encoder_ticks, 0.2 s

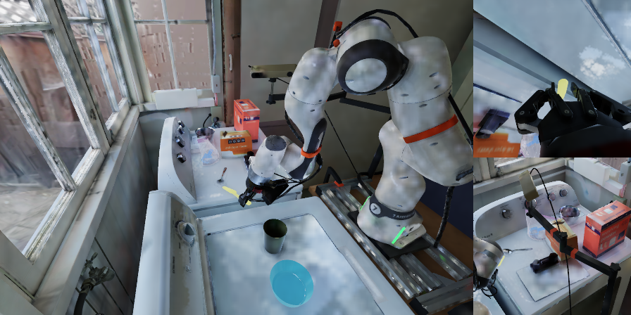R joints -8 30 -32 -141 -61 192 84, 416 -267 6, 19 -24 -95, 83 56 2, 45. Camera 619 348 665, -21 -81 -55, -97 25 0
1955,2393,1686,446,1359,4238,3002,45

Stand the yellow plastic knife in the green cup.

1958,2400,1682,451,1356,4239,3005,45
